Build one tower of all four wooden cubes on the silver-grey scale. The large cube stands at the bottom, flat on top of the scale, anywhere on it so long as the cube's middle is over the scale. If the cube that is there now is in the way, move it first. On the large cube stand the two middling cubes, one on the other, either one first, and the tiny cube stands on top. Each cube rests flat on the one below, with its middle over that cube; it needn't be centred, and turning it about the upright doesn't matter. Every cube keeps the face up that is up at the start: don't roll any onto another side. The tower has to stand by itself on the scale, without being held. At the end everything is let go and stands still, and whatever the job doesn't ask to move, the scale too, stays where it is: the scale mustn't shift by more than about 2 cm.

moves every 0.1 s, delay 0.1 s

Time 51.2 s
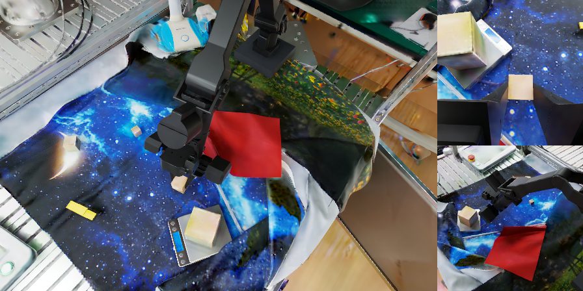C560 R484648308477586453411501545026

R500488500
R500485501
R500484501
R500485500
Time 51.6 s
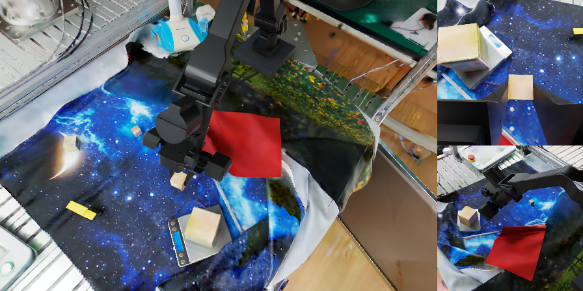C560 R484643309477586454411501545026

R500485500
R500485501
R500491501
R500497500
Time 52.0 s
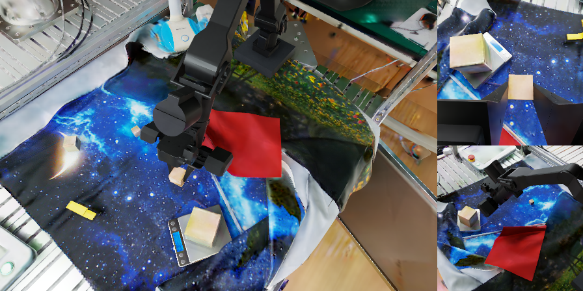C560 R484638308477585453411501545026

hold
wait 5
R502499494500499500490
R508497479500496500490
R517495461500493500490
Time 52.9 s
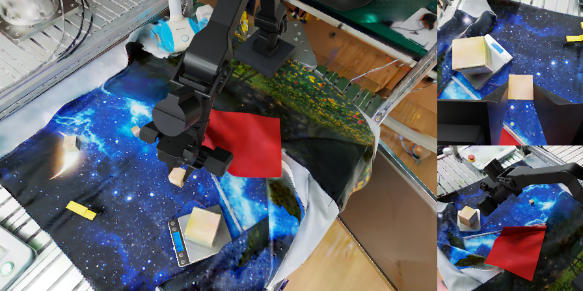C560 R484638305478586453410501543025

R524496451500491500490
R529497451500490500490
R528498460500491500490
R520500474500494500490
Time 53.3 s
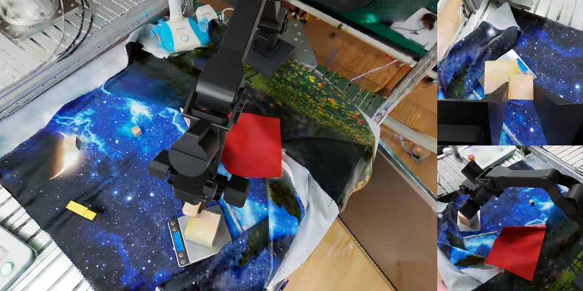C560 R494637289483586451406500533025

R509500489
hold
hold
hold
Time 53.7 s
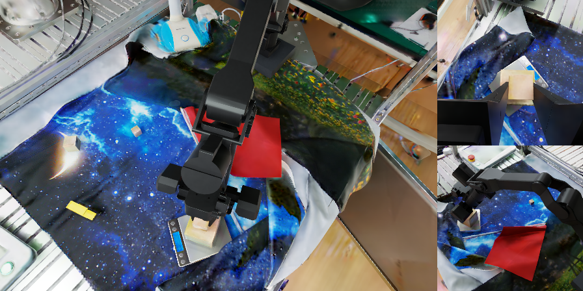C560 R497637284485586451405500530025

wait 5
R500502500
R501504499
R500505500
R500505500
R500505500
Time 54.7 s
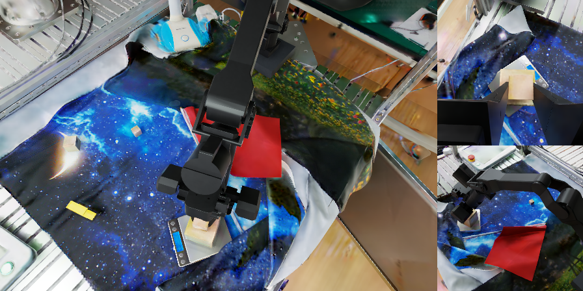C560 R497638284485586451404500530025

R499505500
R500505500
R501504500
hold
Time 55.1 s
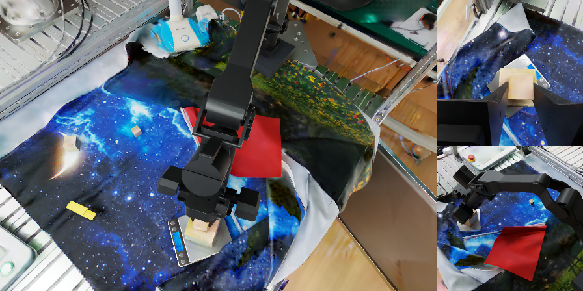C560 R497640284485585450404500530025

hold
hold
R500501500500500500538
R500501500500500500538
R500500501500500500528
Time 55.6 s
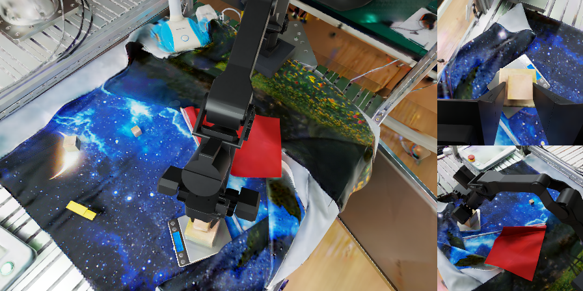C560 R497640284485586450404500530044

R500497500500500500507
R500492502
R501486503
R501484504
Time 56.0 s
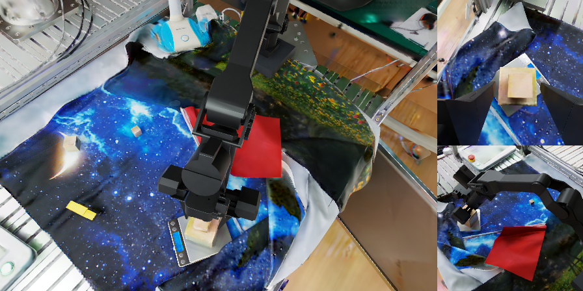C560 R497639285485586451404500530063

R501484504
R501489502
R501489503
R501487504
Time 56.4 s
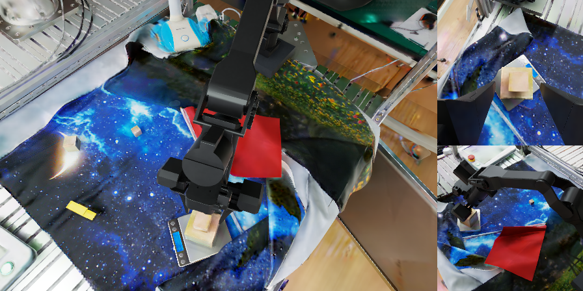C560 R498634286485586451404500530063

R501485505
R501483504
R500489503
R500494501
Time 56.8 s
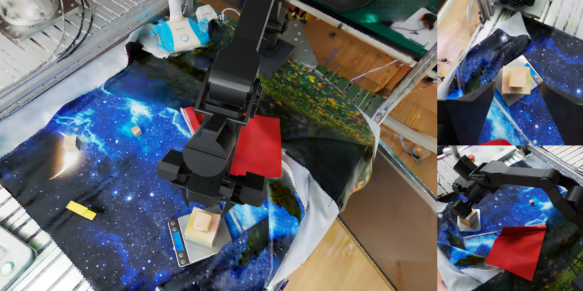C560 R498629288485586451404500530063

hold
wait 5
R486503502500505500500
R450511510500517499500
R405521526500532499500
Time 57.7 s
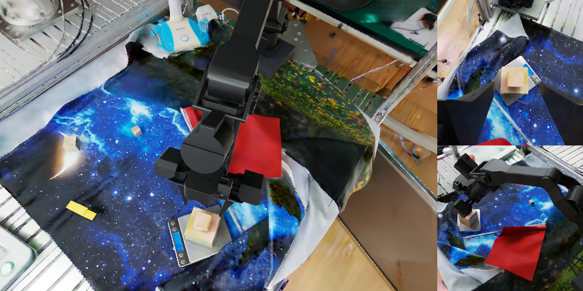C560 R495629288483586451406501533063

R368530548500544500500
R354535571499551501500
R412522550499532501500
R419522559499531501500
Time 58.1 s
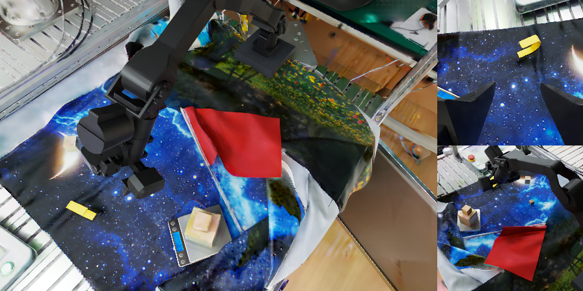C560 R446641309458586469440500580063

R413525574498535502500
R410528589498539502500
R442520567500527502500
R482506521500509501500
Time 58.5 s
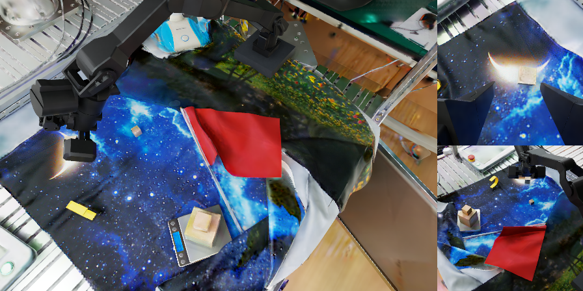C560 R412651341446584493485499599063

hold
R501499498
hold
hold
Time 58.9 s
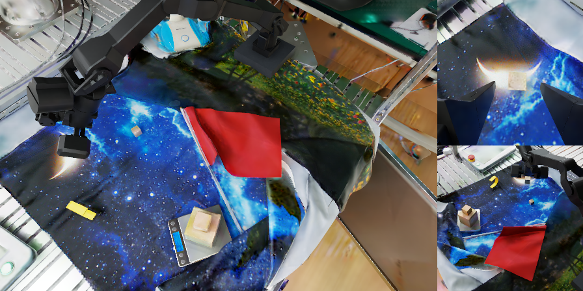C560 R412651340446584492485500599063

hold
R498503500
R498506500500501501500
R498508500
R498508500
R498508499
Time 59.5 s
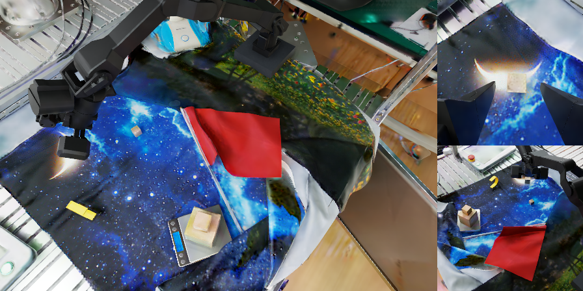C560 R412653340445583492486500599063

R498506499500501501500
R499505499
R499506500
R499505500
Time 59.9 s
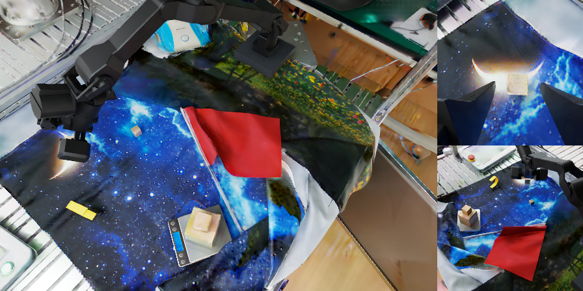C560 R411655340444583493487500599063

R499505499
R498505500500501501500
R498505500
R499505500
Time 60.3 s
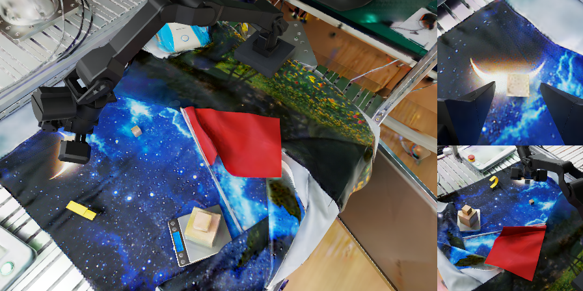C560 R410657340444582493487500599063

R499505499
R499505500
R499505500
R499503500
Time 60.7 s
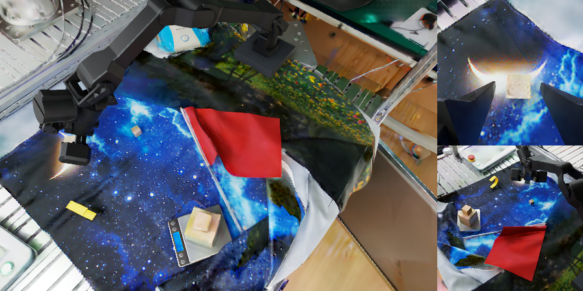C560 R410658340443582493488500599063

R500502500
hold
hold
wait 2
R501501499500500501460
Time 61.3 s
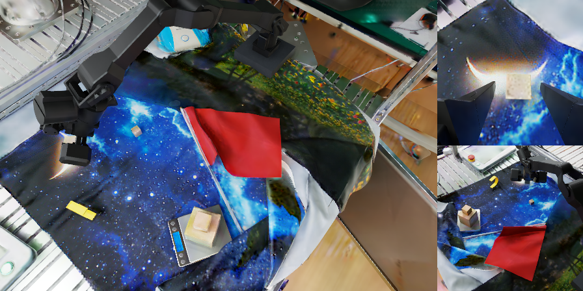C560 R410659340443582493488500599063

R500500499500500501460
R500500500500500500470
R500499499499500500491
R499501501500501500493
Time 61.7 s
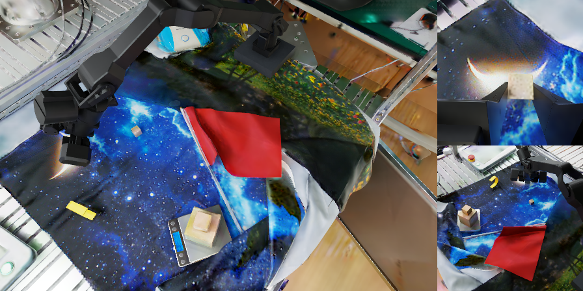C560 R410659340443582493488500599026

R500501500500500500493
R500501500500500500493
R500494501
R501488499
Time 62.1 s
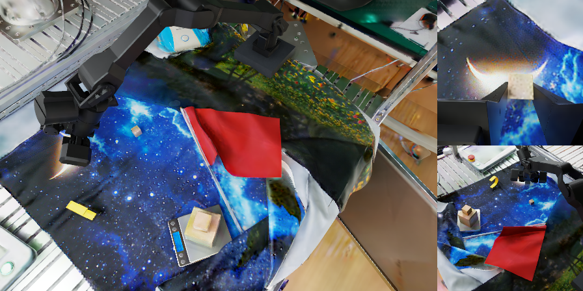C560 R410659340443582493488500599026

R500484500
R499489500
R500496500
hold
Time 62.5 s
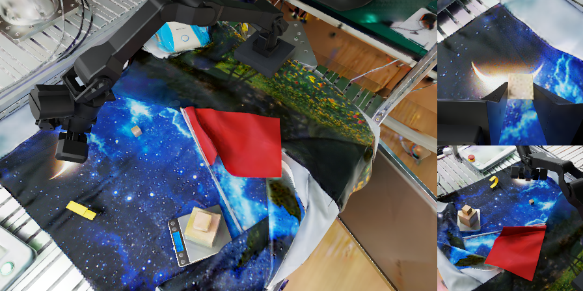C560 R410655340443582493488500599026

hold
hold
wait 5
R508496488500495500490
R534487457500483499490
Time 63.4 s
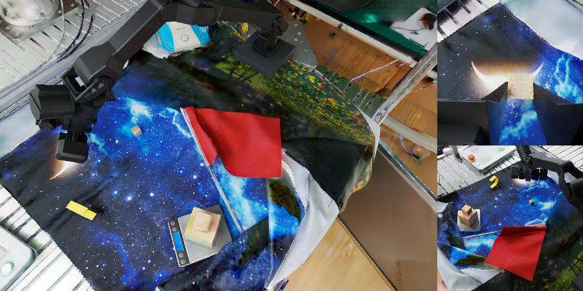C560 R410655340443582493488500599026

R570475421501468498490
R608465397501455499490
R635461397501448499504
R588476440500467500500
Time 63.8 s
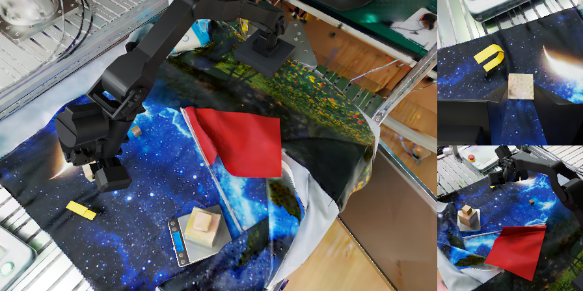C560 R441644308453583469444500583025

R591476454500468500490
R609474460500464501490
R621471461500460502490
R585480476499472500504
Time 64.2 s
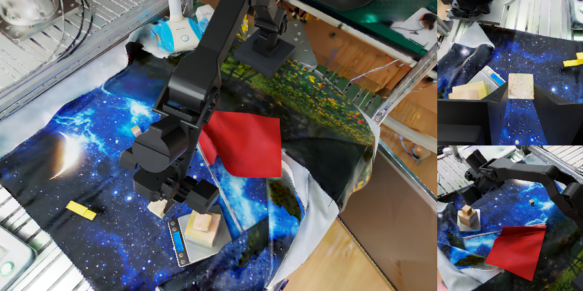C560 R491630284480582446407501536025

R527494496500491500500
R503501501
R500501501500500500490
hold
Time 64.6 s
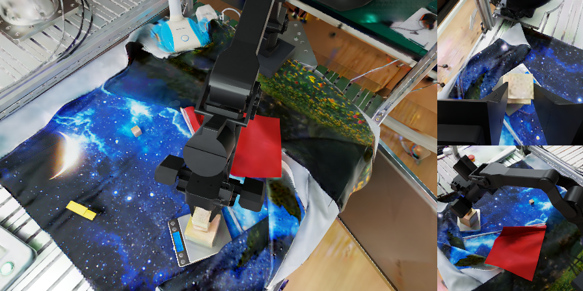C560 R497628284484582445404501529026

hold
R499503500500500500504
R499504500
R500505500
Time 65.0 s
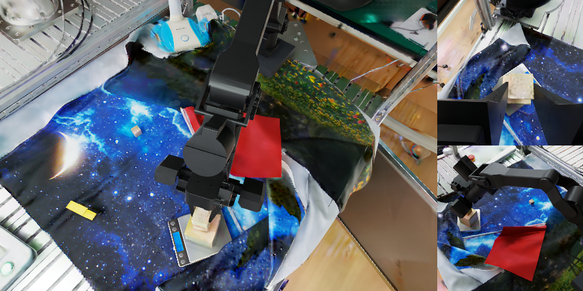C560 R497629284484582445404501529025

R500505501500500500490
R500506500
R500506500
R500505500501500500504
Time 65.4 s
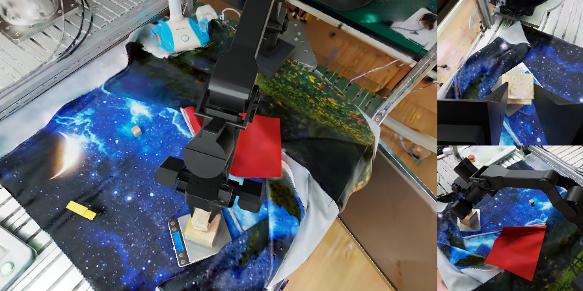C560 R497631284483582445404501529025

R500506500
R500504500
R501503500500500500490
hold
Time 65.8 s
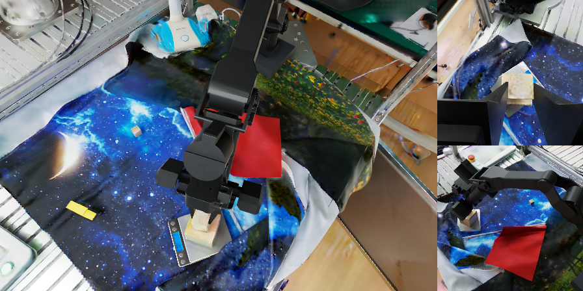C560 R497632284484582445404501529026

hold
R500501500500500500504
R500501500500500500538
R500501501500500500538
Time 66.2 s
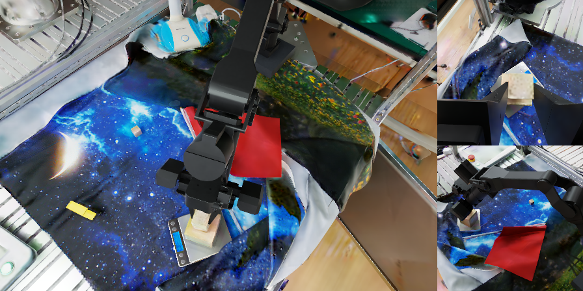C560 R497632284483582445404500529030

R500500501500500500527
R500498500500500500505
R501493504
R503491508
